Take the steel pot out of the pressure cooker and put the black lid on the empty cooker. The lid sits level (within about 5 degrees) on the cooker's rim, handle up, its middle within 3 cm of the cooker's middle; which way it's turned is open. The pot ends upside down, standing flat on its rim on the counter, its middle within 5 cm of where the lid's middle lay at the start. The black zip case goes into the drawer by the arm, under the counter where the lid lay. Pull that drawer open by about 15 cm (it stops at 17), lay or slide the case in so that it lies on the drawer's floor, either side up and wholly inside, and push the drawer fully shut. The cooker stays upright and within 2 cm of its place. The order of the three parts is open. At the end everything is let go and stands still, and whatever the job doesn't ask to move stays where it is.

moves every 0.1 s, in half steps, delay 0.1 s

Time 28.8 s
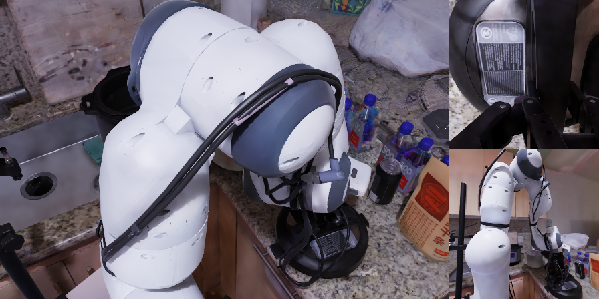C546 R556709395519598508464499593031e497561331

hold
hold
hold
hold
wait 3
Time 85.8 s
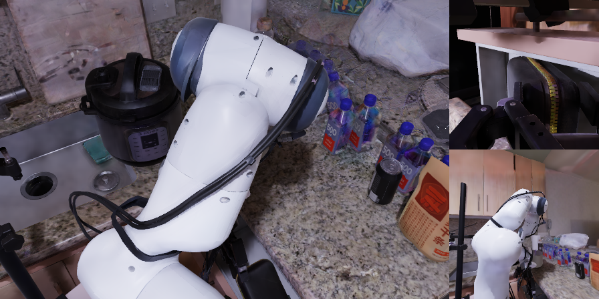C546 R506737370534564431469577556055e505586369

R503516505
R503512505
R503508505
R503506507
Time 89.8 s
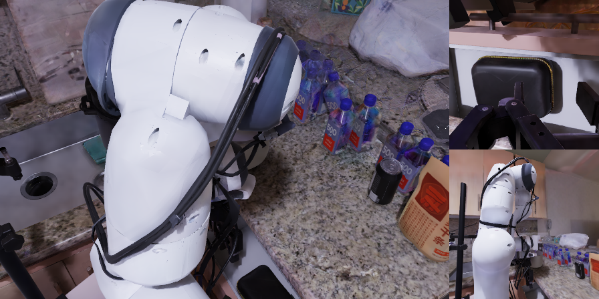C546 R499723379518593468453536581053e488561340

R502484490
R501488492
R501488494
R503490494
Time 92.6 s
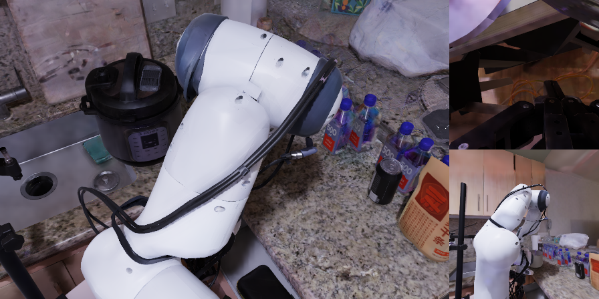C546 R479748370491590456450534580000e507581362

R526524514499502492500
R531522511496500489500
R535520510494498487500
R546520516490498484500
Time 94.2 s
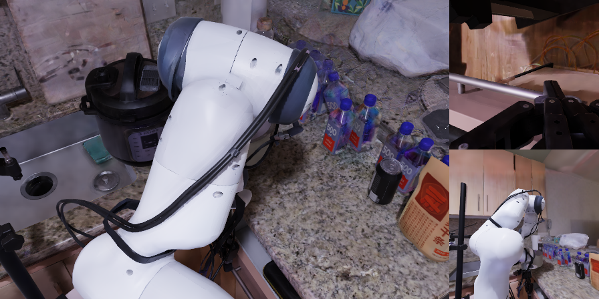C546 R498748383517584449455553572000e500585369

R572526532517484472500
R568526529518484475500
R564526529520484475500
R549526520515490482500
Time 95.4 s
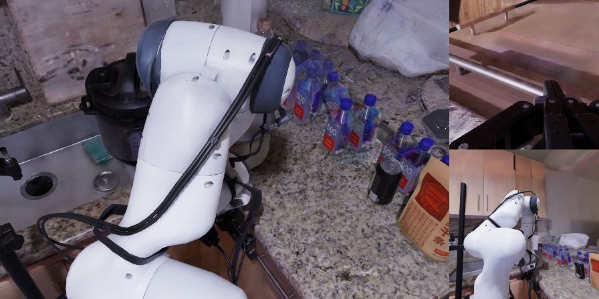C546 R515749392547583468456553573000e493585373

R525522508514492490500
R521522506511494494500
R516522503509496495500
R512522500506498499500
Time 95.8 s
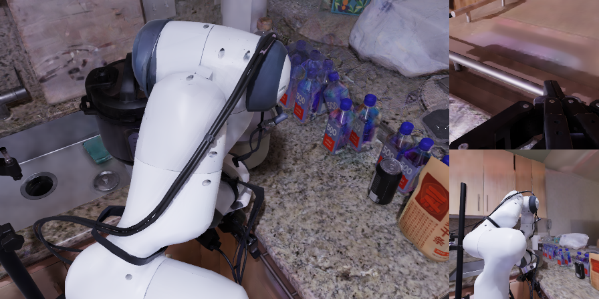C546 R517749394551582473456551574000e491585373

R511522498
R511522498
R511522498
R509522497
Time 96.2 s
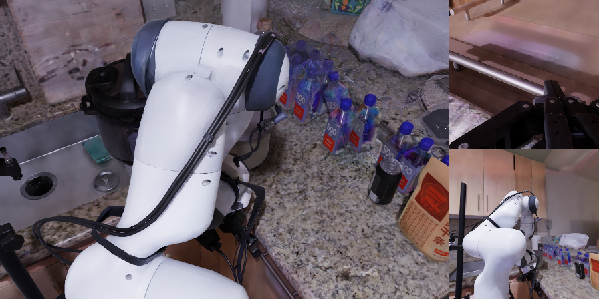C546 R518749394552582474456551574000e491585373

R509522497
R509522497
R509522497
R509522497
R509522497
R509522497
R499510494
R487498490
R478478484
R471458479
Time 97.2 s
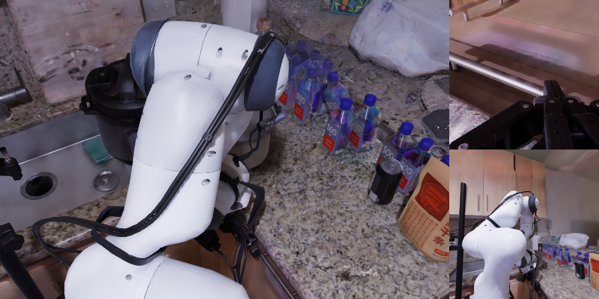C546 R517749394551582475456550574000e490584373

R467416476
R466380474
R470358487505500495514
R474348500510498491500
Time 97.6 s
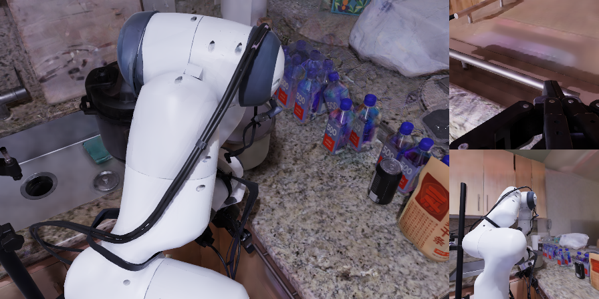C546 R513740394551583476456548576002e487578367

R474356524518500489506
R473366544525500486500
R472378562531502485504
R472388574533504481508
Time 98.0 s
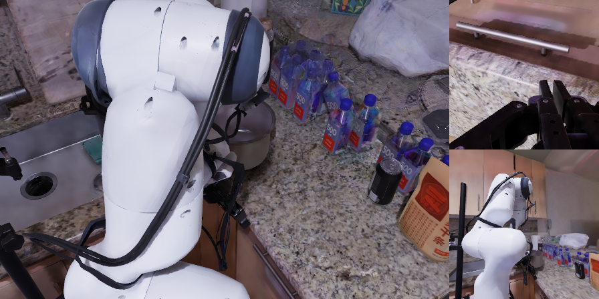C546 R509721402554583486458542581011e481566351

R471394578537508482511
R470398584537508482505
R471400591539508482512
R472400597540508480507
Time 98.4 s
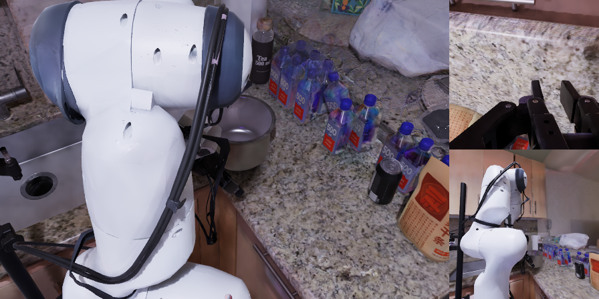C546 R504705415560580501462528588025e475561342

R474400599542508480512
R473402603542506479506
R475402605542506479513
R475404605542506479508
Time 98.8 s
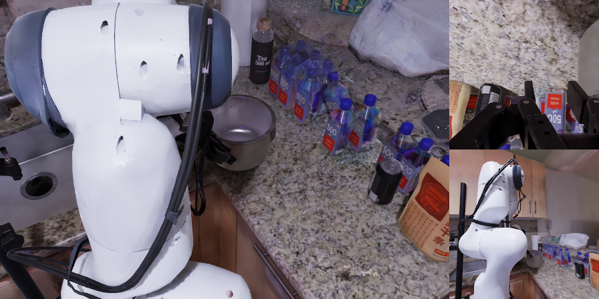C546 R499689431567573514467512594037e472559337

R484434574529504484507
R493464543518502491500
R503490519509502493500
R507502507505502495500
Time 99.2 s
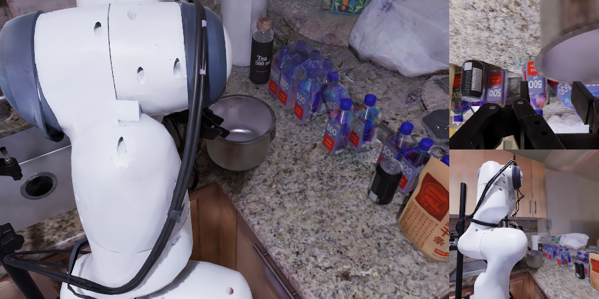C546 R496679441571567523469501595044e471559337

R507504505503500494500
R505506505
R503508505
R502508502
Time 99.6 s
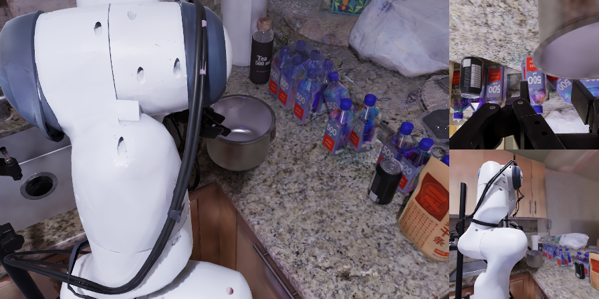C546 R496678442572565524469500595044e471559337

R500508502
R498504502
hold
R499498504
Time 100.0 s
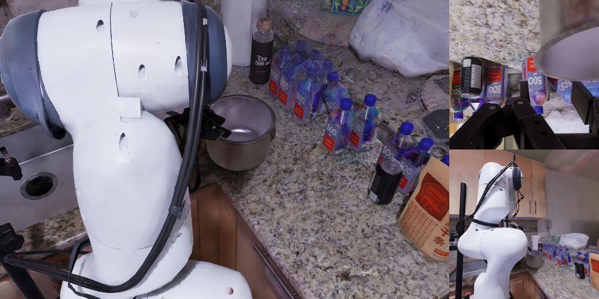C546 R497679441573564524469500595044e471560338

R499498504
hold
hold
hold
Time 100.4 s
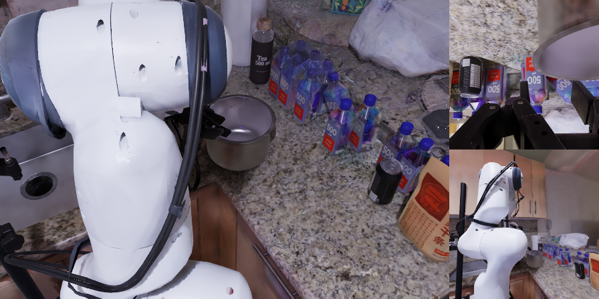C546 R496679442573564524469500595044e471560339

hold
R525514506502500490500
R552526515505500481500
R564536521508502479500
R573550524508502477500
R579552527508502477500
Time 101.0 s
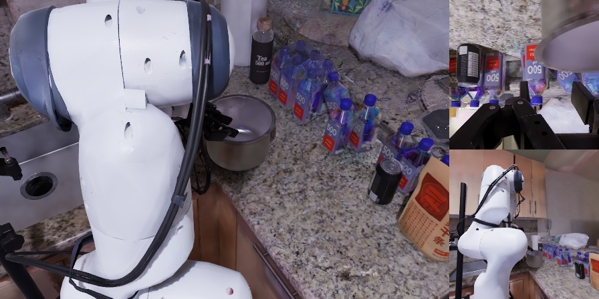C546 R503681443579556526469500595044e472562343

R571548526508502479500
R559550522505502485500
R548546518504502488500
R534534514503502494500
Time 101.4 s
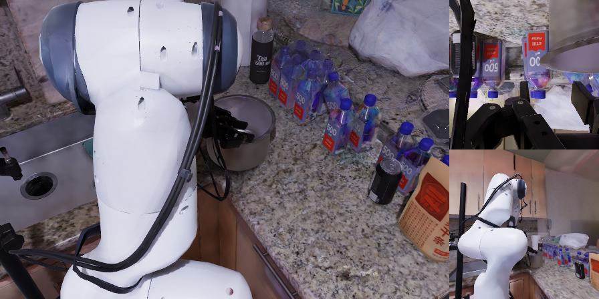C546 R512688447584546527469500595044e474566353

R527532510
R523528508
R521526506
R518520501
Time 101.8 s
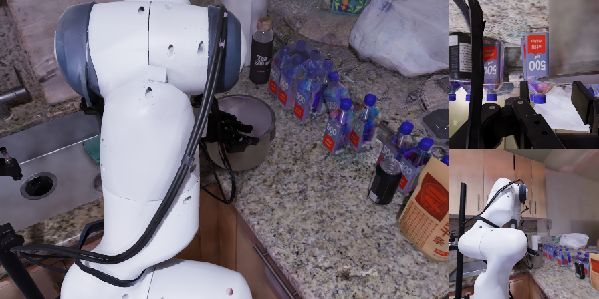C546 R515692448585544528469500595044e475570358

R516520501
R514520500
R516520501
R518522499
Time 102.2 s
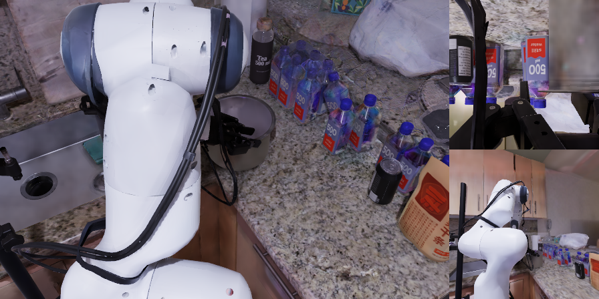C546 R517695449586544528469500595044e476571360

R518522499
R516518499
R512512498
R509508497
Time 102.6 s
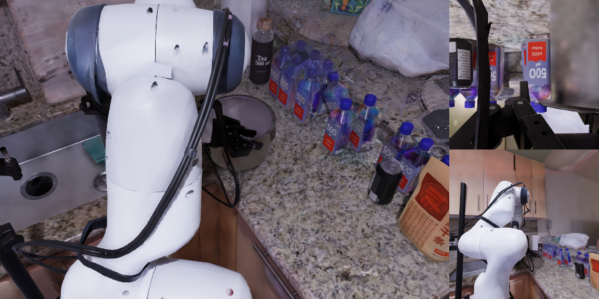C546 R518697449586544527470500595044e476572362

R509504497
R509504497
R509504497
R507504497
R503504496
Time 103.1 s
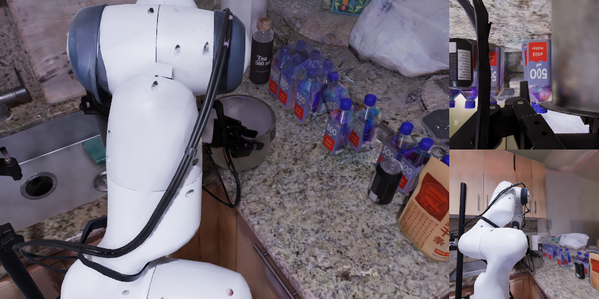C546 R519697449586543527470500595044e477573362

R500504498
R498504498
hold
hold
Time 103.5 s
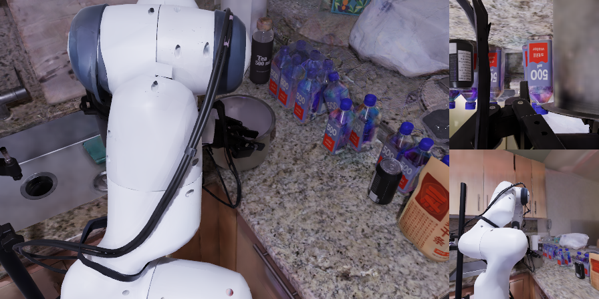C546 R519698449586544527470500595044e477573362

hold
hold
hold
R500498498500500500460
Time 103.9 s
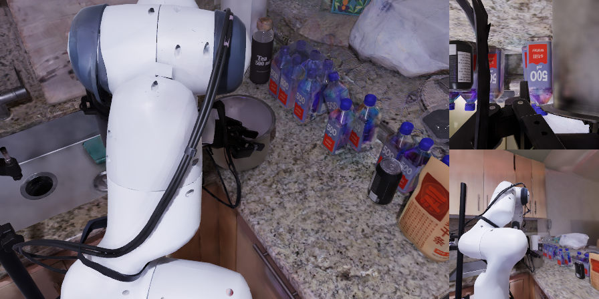C546 R519698449585544527470500595044e477573362

R500498498500500500460
R500498498500500500460
R500498500500500500469
R500498500500500500479
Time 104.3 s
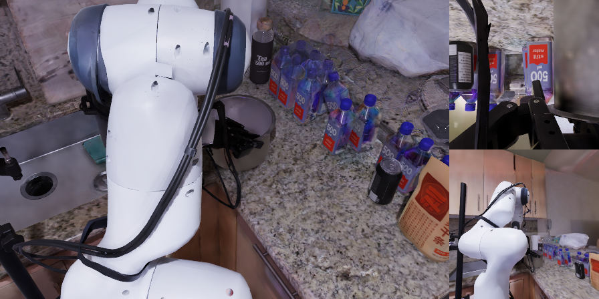C546 R519698449585544527470500595018e477573362

R500498498500500500487
R500498498500500500486
R500498498500500500486
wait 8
R500476498498498498490
R500456500496498497490
R500426500485492491490
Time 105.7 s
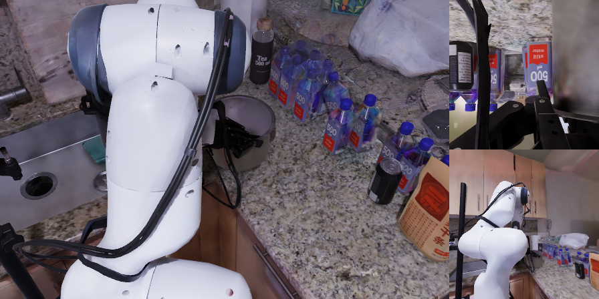C546 R519698449585544527470499595014e477572362

R500402502474488486490
R500384498465484480490
R501378494457484477489
R502386490456484473490
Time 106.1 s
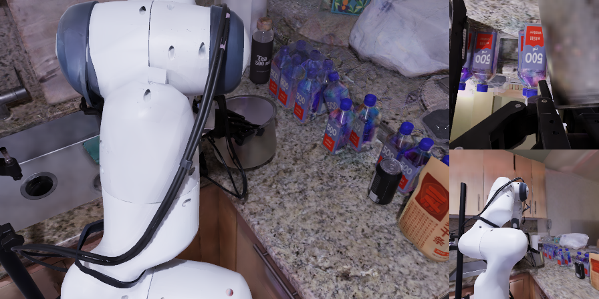C546 R519687450586542529463512592010e476568356

R502394486454484470491
R505410485455486468491
R504418487457488467491
R509432485457490465491
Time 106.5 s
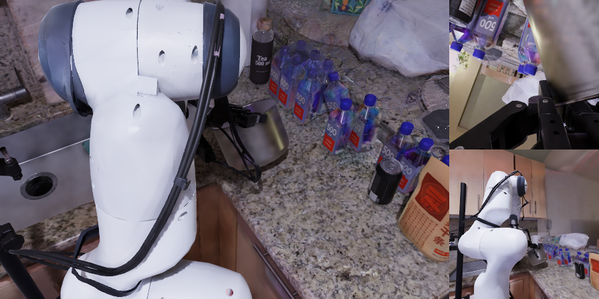C546 R521677449588538529457536582009e475564349

R510440486457492463491
R510446487458492461491
R510448491458490459491
R509450495456488458491
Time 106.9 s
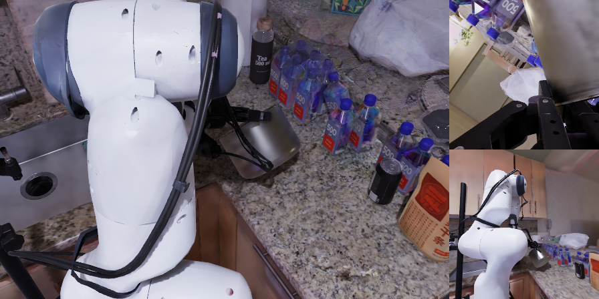C546 R523673445591531527460559570009e474564348

R510452500456488456491
R512454500456490456491
R514458502457492454491
R514462502457494454491
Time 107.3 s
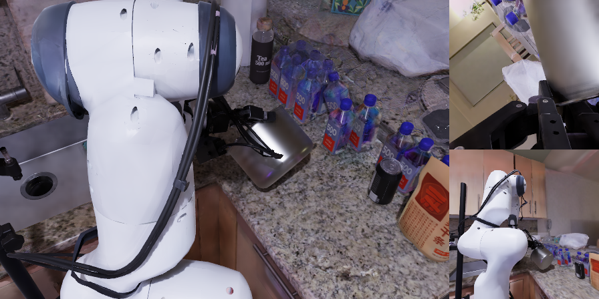C546 R526670442594521526468578554009e474564348

R513464504457496454491
R513466504457498454491
R513466504457500454491
R514468502455500452491
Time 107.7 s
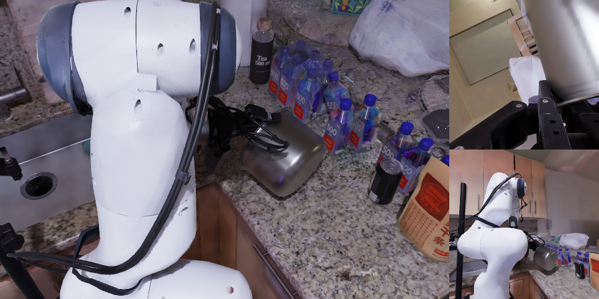C546 R528669440596511526479590538009e474565351

R516468503455500452491
R516470501455502452491
R516470501455502454491
R516470501452504458491
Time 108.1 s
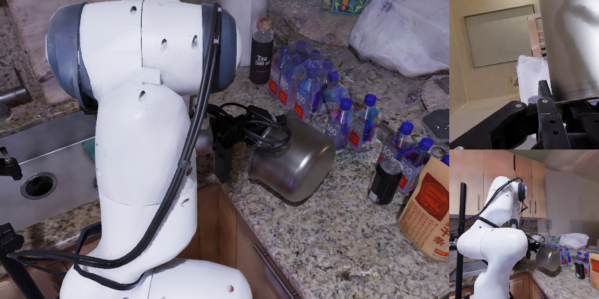C546 R532669436597498525498599515010e474568356

R516470499452504460490
R521468493450508461490
R524468492449508465490
R524472490446510469490
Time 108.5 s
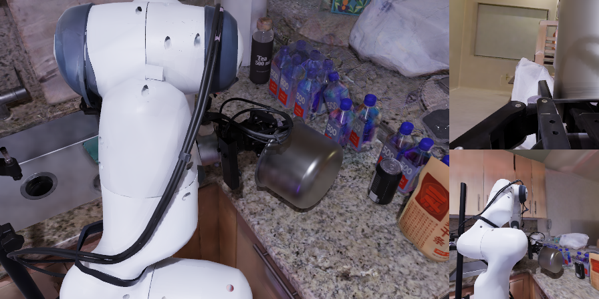C546 R536669434596491525512599492011e474570359

R524474490446510471490
R524478490446510471490
R526484490444510473490
R528492488444510473490
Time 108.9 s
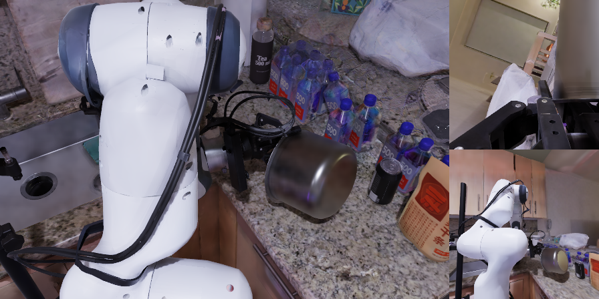C546 R540671429597489523518592466011e475571360

R530498489443510475490
R532504489443510475490
R532506489443512476490
R532516489443512476490
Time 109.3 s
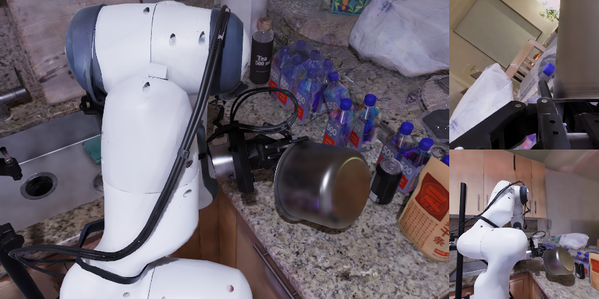C546 R545675425597489522522579442011e477572362

R530522491443510478490
R528534492441508478490
R526546492440508480490
R523558494440508480490
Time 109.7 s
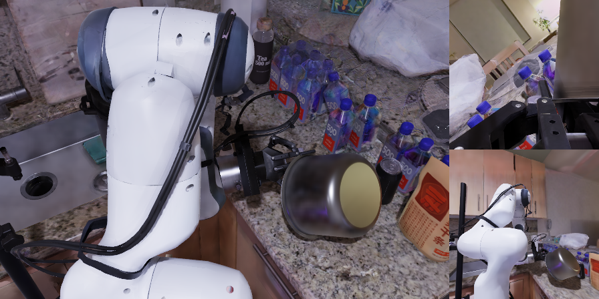C546 R549681420597490520523559423011e478576366

R523562496444506483490
R517544507458504485490
R516538515466504484490
R515532519470504485490
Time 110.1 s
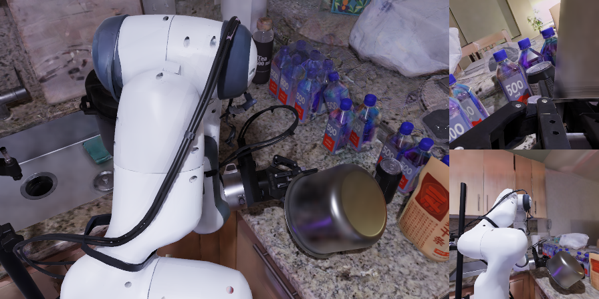C546 R551691416597491521523540411011e480581372

R513524520474504486490
R511520522482504487490
R510516524488502488490
R508512524492502489490
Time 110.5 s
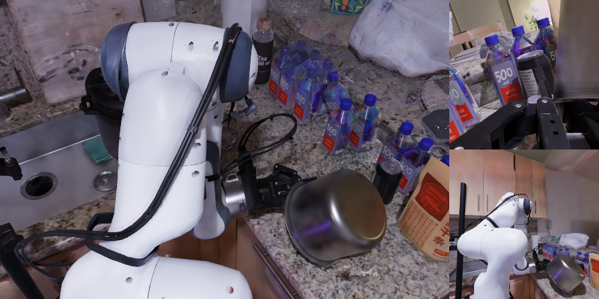C546 R552699415598493521522530407011e480586376

R509502522492502489490
R509498522494502487490
R509496522494502487490
R509498522496502487490
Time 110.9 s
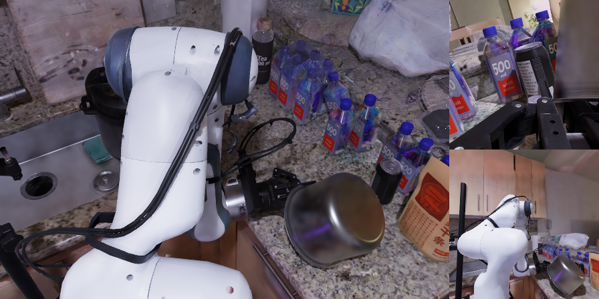C546 R552703415598493521522529407011e481590379

R507500519496502487490
R507498519496502487490
R507492517496502487490
R507488517498502488490
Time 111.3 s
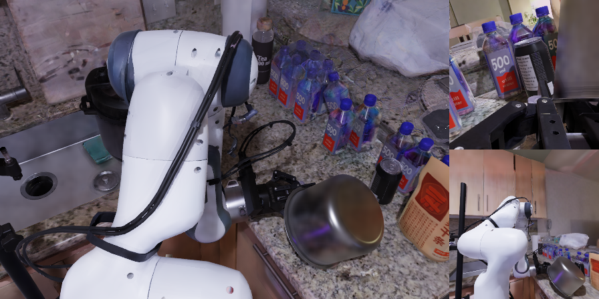C546 R552705416598493521522528406011e481592380

R505486517498502489490
R506486515498502489490
R506486515498502489490
R506486515498502489490
R504486515498502489490
R502488511497500491490
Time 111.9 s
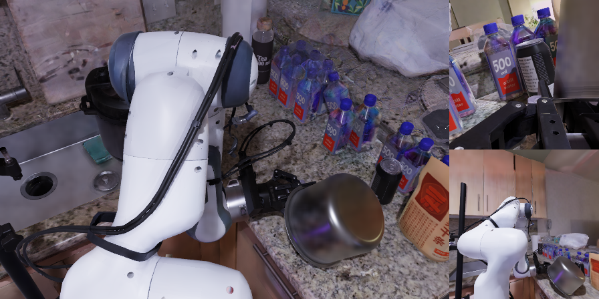C546 R553705417597491521522528407011e481593381

R501492504497500493490
R500494500
R498496498
R498496498
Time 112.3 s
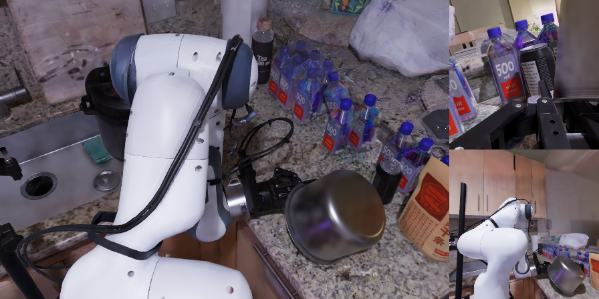C546 R553704418597488520523526406011e481594382

R498496500
hold
hold
hold
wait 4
